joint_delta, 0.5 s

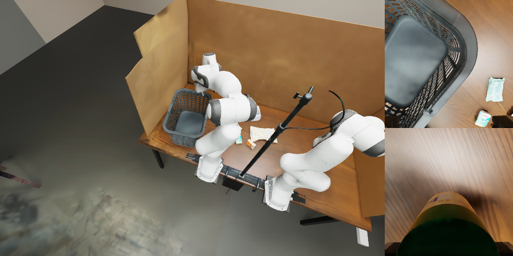R joints -19 6 -21 -156 -33 162 -28, 306 -505 135, -9 -19 -98, 90 -44 0, 67. L joints 45 -19 -17 -135 -8 107 32, 370 420 379, -13 -13 -98, 70 -71 0, 77. Camera -515 193 1300, 50 20 -84, 37 -93 0

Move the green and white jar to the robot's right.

R459588499535514563450493 L500500500500500500500501
